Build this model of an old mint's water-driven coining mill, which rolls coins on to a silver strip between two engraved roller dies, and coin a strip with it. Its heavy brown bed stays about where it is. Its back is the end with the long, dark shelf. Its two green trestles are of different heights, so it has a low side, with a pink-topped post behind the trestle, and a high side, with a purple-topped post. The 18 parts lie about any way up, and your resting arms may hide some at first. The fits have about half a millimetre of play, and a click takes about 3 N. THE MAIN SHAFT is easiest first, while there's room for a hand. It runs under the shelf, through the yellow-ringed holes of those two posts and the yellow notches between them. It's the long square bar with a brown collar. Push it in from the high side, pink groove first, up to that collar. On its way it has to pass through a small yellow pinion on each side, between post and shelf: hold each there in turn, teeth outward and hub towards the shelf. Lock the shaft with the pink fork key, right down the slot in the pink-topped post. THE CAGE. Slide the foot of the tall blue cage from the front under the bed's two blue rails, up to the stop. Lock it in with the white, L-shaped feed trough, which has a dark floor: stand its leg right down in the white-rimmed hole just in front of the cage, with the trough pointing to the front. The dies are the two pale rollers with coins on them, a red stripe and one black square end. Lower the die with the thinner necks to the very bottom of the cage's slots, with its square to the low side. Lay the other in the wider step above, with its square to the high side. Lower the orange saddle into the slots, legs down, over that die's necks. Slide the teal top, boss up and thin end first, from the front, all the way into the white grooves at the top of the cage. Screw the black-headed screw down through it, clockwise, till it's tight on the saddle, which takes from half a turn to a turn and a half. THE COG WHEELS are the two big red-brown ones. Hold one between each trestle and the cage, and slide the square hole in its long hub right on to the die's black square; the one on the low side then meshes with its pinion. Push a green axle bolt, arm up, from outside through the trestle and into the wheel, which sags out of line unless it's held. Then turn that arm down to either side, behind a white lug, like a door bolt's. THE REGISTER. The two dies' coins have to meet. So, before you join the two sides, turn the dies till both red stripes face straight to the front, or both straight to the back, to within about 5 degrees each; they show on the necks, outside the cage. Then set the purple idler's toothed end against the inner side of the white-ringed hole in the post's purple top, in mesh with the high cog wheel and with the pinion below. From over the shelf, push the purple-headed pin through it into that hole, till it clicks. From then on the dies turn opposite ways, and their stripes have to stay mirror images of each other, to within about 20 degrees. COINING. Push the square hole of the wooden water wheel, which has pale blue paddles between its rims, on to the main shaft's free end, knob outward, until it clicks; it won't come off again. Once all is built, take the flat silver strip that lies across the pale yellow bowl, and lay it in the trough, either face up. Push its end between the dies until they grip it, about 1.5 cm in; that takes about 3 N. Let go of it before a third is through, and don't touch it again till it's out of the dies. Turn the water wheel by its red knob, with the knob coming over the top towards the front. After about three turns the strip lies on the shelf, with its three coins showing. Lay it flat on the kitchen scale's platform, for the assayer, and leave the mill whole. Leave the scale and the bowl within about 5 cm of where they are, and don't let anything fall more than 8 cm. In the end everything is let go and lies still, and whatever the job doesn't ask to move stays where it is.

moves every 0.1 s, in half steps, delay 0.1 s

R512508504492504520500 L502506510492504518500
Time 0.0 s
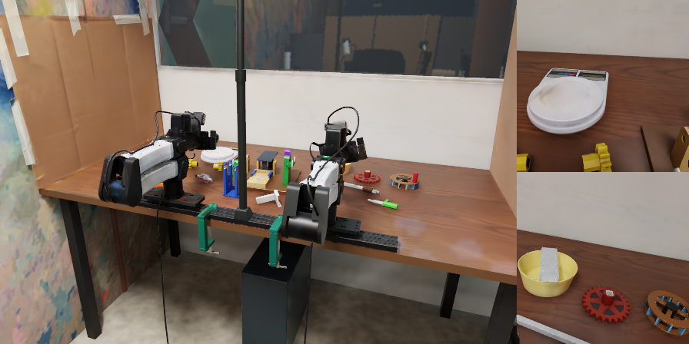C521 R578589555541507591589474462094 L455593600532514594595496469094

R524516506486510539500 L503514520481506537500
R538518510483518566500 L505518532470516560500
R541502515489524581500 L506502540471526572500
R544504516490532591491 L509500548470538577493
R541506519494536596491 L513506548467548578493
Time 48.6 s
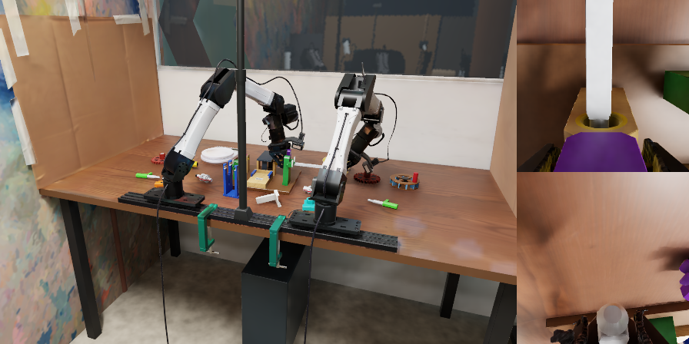C521 R580623588448585509470492405020 L529624604522597493471500404045

R492496503
R493496505
R494498502
R496498501
R496498501
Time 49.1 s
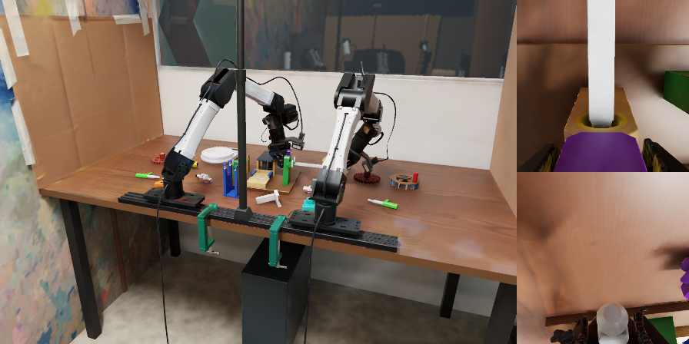C521 R579623589449585509470492405020 L529624604522597493471500404045

R496498501
R496498501
R496498501
R497498503
R496498501
R497498503
R496498501
R496498501
R489498504
R481498505
R481498505
R476498504
R470498506
R469498507
R464500507
R460502508498500507490
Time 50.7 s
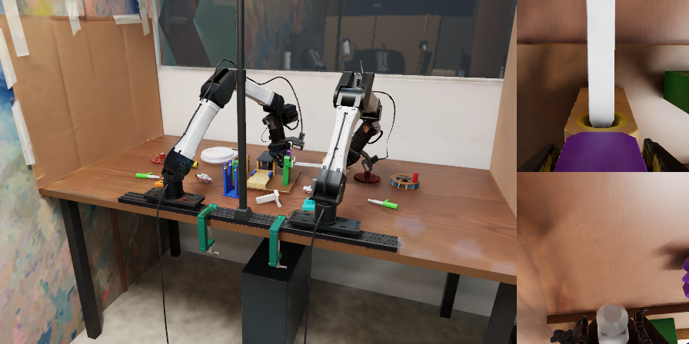C521 R579622589451586510471495404020 L529624604522597493471500404045

R458504507496500508490
R457504509497502510490
R455504512497502510490
R455504510498502511490
R455502510498500511490
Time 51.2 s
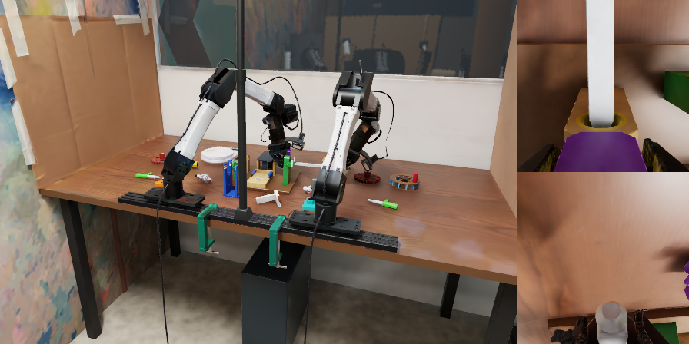C521 R579622589453588510470495405020 L529624604522597493471500404045

R455500510498500513490
R455500510498500513490
R455500510498500513490
R455500510498500513490
R455500510498500513490
R455500512498500513490
R455500510498500513490
R455500512498500513490
R455500510498500513490
R455500512498500513490
R455500512498500513490
R500500500500500500490
hold
hold
hold
hold
R500500500
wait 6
R506500498
R512502498
R516502496
R516502496499502504490
R516502496501502508490
R513500495500500511490
R511500496501500515490
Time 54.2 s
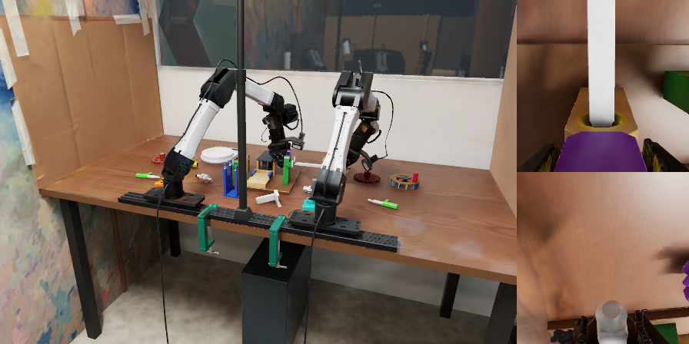C521 R579622589453588509470494405020 L529624604522597493471500404045

R512502498502500512490
R513502500504500511490
R513500500505500509490
R513500500505500509490
R513500500505500507490
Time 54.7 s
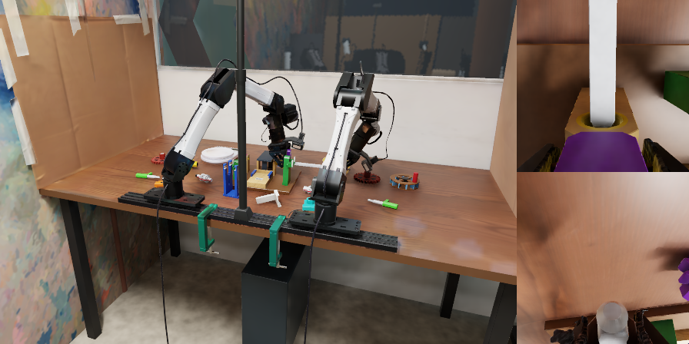C521 R579623588450587508470492405021 L529624604522597493471500404045

R513500500504500505490
R513500500
R513500500
R511502500
R508502499
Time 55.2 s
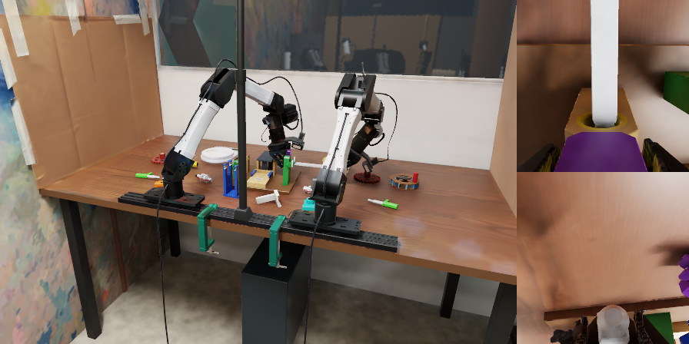C521 R579622589447584510472493404020 L529624604522597493471500404045

R508502497
R506502498
R506502498
R506502498
R506502498
R506502498
R506502498
R506502498
R504502499
R504502499
R504504499
R499502498
R494500500501498497490
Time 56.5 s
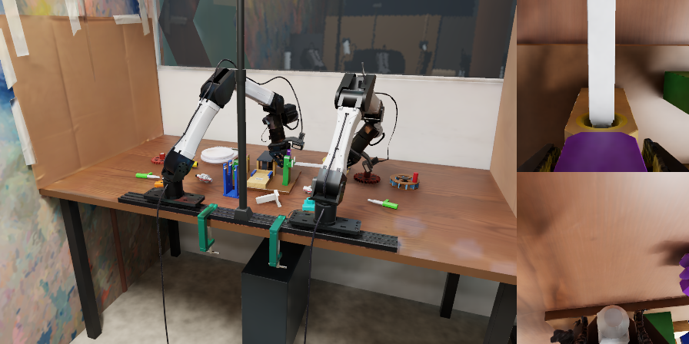C521 R579622589447584510471493405020 L529624604522597493471500404045

R494500500
R496498501502500499490
R496498501
R496498501
R496498501
R496498501
R490498502
R484496502
R483496500
R481496500
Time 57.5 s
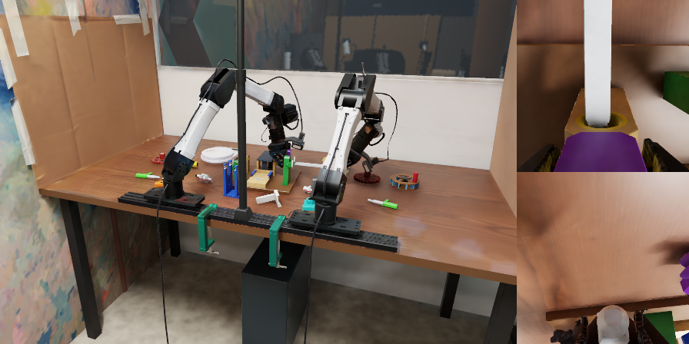C521 R579622589447584510471492405020 L529624604522597493471500404045

R477498500
R475498503
R474498503
R474496503
R474496503
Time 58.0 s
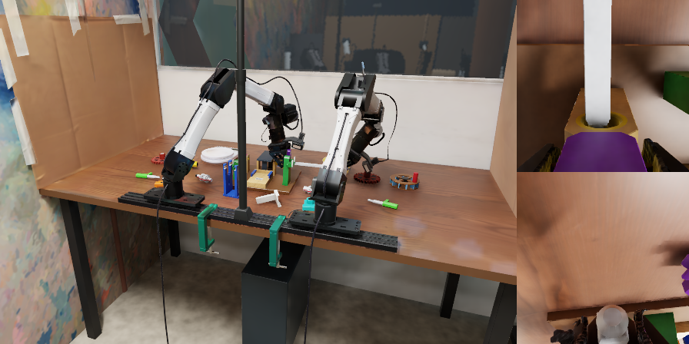C521 R579622589447584510470493405020 L529624604522597493471500404045

R474496503
R474496503
R474496503
R474498503
R474500503
R475498503
R474498503
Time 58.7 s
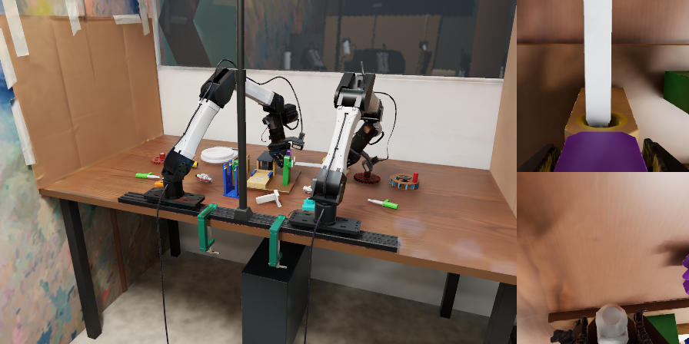C521 R579622589448585510470493405020 L529624604522597493471500404045

R474498503
R475498503
R475498503500498506490
R475498503502496506490
R484500502501498504490
R492500501
R494502500
R497502499501500502490
R504502499
R508502497
R514502497500500500490
R511500496501498502490
R511498494502498506490
R511498494502498506490
R511498494502498506490
R509498497502498506490
R509498497504498505490
R509498497504498505490
R509498497504498505490
R506498498504496505490
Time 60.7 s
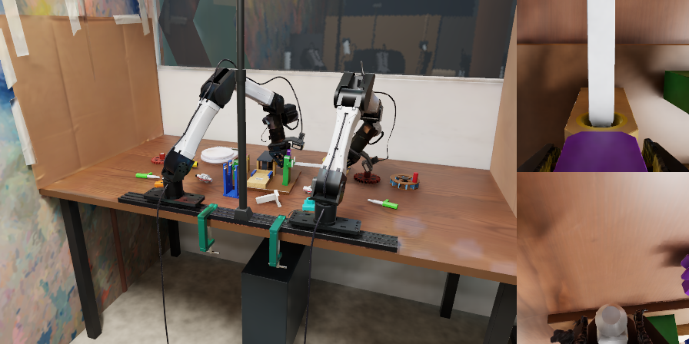C521 R579622588449585510469493405020 L529624604522597493471500404045

R505500502503496503490
R503500503
hold
hold
hold
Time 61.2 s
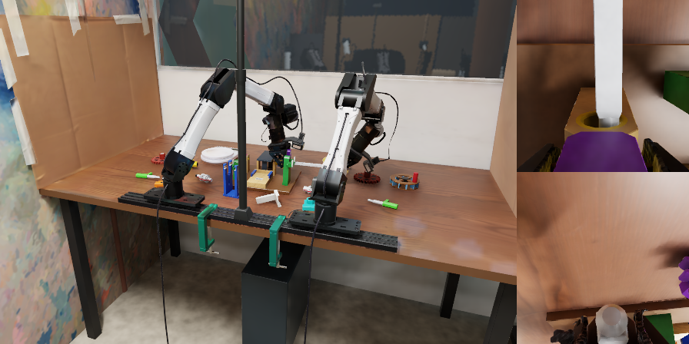C521 R580622588448585510471494404020 L529624604522597493471500404045

hold
R496500499
R491498499
R492500501499502498490
R496500499
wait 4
R491500499
R485498499
R487494498
R485492501
R484492502
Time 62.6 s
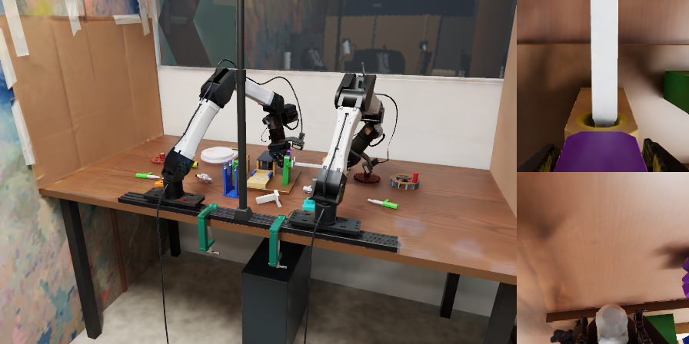C521 R579623589447584511470493405020 L529624604522597493471500404045

R482492504
R481492505
R482492504
R482492502
R482492502
R482492502
R482492502
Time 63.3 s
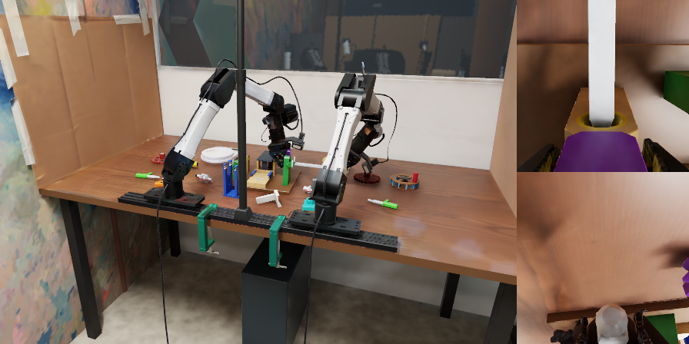C521 R579623589447584511470493405020 L529624604522597493471500404045

R482494504
R484498504
R484500502
R484500502
R484500502
R484500502
R484500504
R484500502
R484500504
R484500504
R484500504
R492500501499500504490
R500500500500502506490
R497494503502500506490
R491488505504498505490
R491490503502498506490
R488492502503500508490
R491494503485500512490
R493494505469500515490
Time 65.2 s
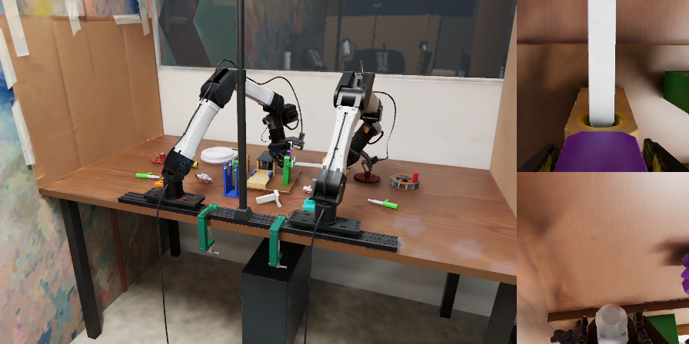C521 R579621588449585510469492405020 L529624604522597493471500404045

R498502513485500512490
R502514516508498505490
R504514511535500496490
R504514505550500491490
R502502493538502493490
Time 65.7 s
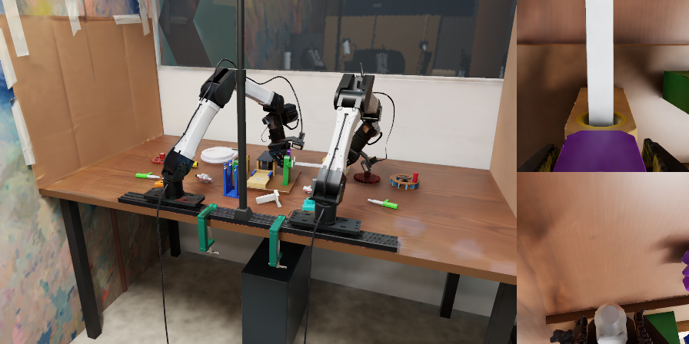C521 R578623590449585511470494405021 L529624604522597493471500404045

R502498487520500497490
R500498483484500508490
R500494481461498514490
R503496490455496516490
R507506502460494512490
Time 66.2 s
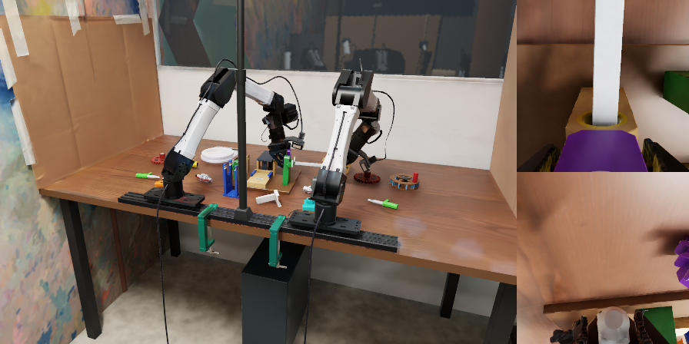C521 R576620587447584510468491406021 L529624604522597494471500404045

R513506506491496503490
R517504511519498495490
R519504512545498488490
R524496508555502482490
R525494499533504486490
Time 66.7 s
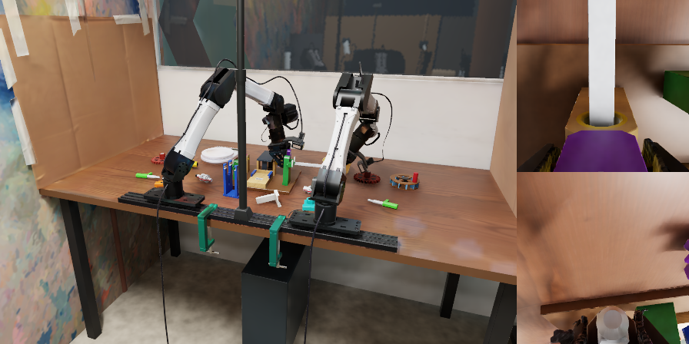C521 R575622590446583513471496404020 L529624604522597494471500404045

R523500494504504494490
R521502488482504502490
R523502487472504504490
R522506496481500500490
R519512500492498496490
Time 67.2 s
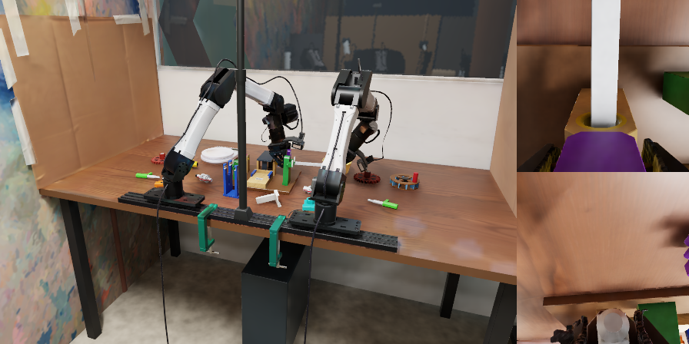C521 R574620589446583514469495405020 L529624604523597493471500404045

R520514501497498492490
R518514504497498492490
R520514503497498492490
R522514503497498492490
R522514503497498492490
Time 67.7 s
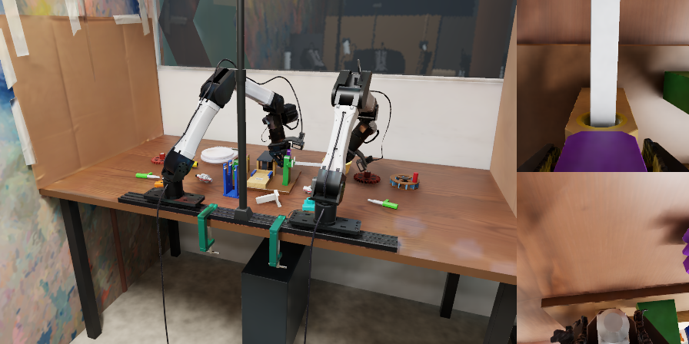C521 R574620589446583512469494405020 L529624604522597493471500404045

R524514502497498492490
R524514502497498492490
R522514501497500492490
R521514499497500492490
R518512496496502495490
